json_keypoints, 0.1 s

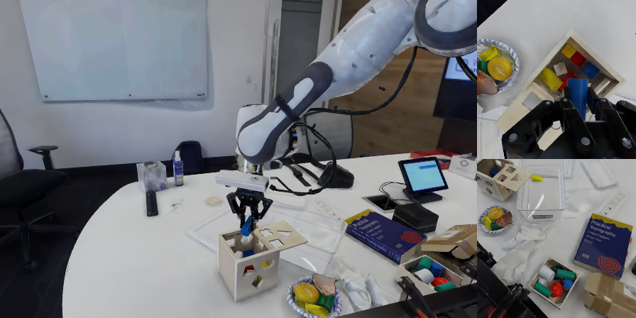R 500 375 199, -12 4 -99, 65 76 -4, 29. Camera -147 609 661, 90 -28 -35, -29 -96 3
{"arm": {"points": [514.6, 369.5, 318.1, 484.5, 356.2, 200.2, 516.4, 393.3, 198.0]}}

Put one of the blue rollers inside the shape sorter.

{"arm": {"points": [520.5, 373.6, 309.1, 497.7, 369.1, 191.0, 511.0, 384.6, 189.6]}}
